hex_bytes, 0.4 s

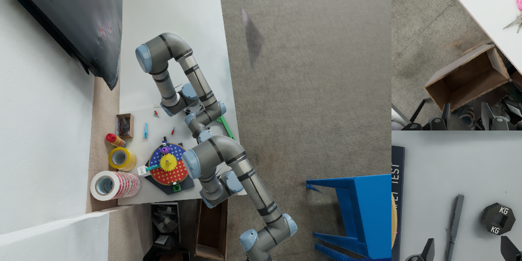R 59 1297 227, 3 100 -2, 91 -2 42, 80. L 273 1159 -308, 0 100 -1, -59 -1 -81, 41. Camera 1429, 0 96 26, 100 0 0

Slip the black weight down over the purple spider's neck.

7C48FB8A382B81369F160800800800800800800882
